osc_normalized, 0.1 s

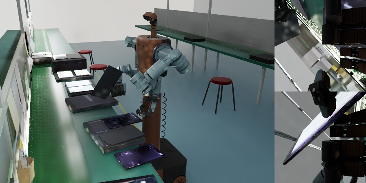R 347 22 214, 47 42 78, 10 -90 42, 7, tips -72 -81 100, -70 -102 106, -42 -97 92, -14 -82 62, 5 -92 52. L 244 311 156, 90 -30 33, 41 24 -88, 42, tips -74 77 106, -78 129 113, -55 141 112, -12 83 63, 8 92 53. Base. Camera 877 1821 858, -36 -87 -34, -93 38 0

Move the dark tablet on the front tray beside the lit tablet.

[0.000, 0.000, 0.000, 0.000, 0.000, 0.000, 1.00, 0.000, 0.000, 0.000, 0.000, 0.000, 0.000, 0.000, 0.000, 0.000, 0.000, 0.000, 0.000, 0.000, 0.000, 0.000, 0.000, 0.000, 0.000, 0.000, 0.000, 0.000, 0.41, 0.000, 0.000, 0.000, 0.000, 0.000, 0.000, 0.000, 0.000, 0.000, 0.000, 0.000, 0.000, 0.000, 0.000, 0.000, -0.023, -0.020, 0.000]
